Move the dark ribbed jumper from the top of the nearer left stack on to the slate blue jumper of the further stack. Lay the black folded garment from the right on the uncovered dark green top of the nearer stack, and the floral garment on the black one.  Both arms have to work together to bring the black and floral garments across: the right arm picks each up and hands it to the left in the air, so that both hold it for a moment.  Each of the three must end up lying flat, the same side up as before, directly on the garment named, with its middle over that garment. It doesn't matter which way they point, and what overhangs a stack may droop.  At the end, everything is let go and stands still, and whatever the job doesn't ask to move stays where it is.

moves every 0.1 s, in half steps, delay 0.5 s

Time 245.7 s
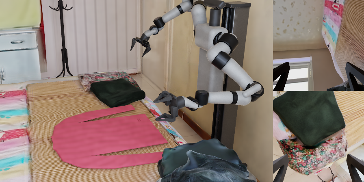C521 R501654817453588495413452490089e600564819 L521659594412513454511599506087e646654644

L472522567502526501500
L474522565502524501500
L488520538501512498500
L494516532503510499500
L496514537503512497500
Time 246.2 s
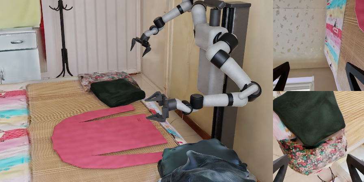C521 R501654817453588495413452490089e600564819 L510664612403508477507600502087e641653641

L495514541503512497500
L498516533503508497500
L496514530505508497500
L498514525505506497500
L500514519503506497500
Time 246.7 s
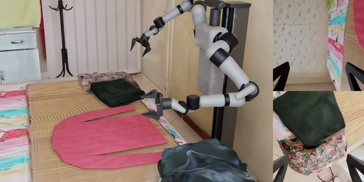C521 R501654817453588495413452490089e600564819 L506664623400505492505600499087e638653639

L500514519503504497500
L501514517503504497500e502512513
L501514517505504497500e501514515
L502516513505502497500
L503518509504502495500
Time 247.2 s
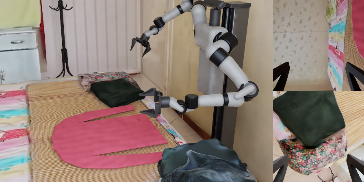C521 R501654817453588495413452490089e600564819 L504664629400504499504600499087e637652639

L504518508504502495500
L504520506504500495500
L503520503504498495500
L503518503504498495500
L503518503504500495500
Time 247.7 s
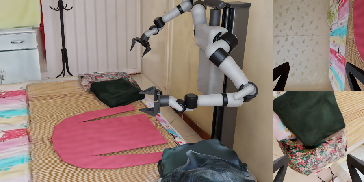C521 R501654817453588495413452490089e600564819 L504663632400503502503600498087e637653640

L503514503
L502514501
L502510501
L502506501
hold
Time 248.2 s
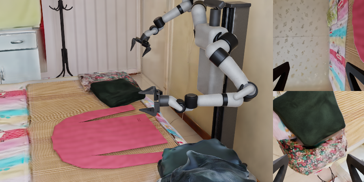C521 R501654817453588495413452490089e600564819 L504663633400503503503600498087e637653640

hold
hold
hold
R497498497499500502500e498500499
R486496491497500503500e491500501
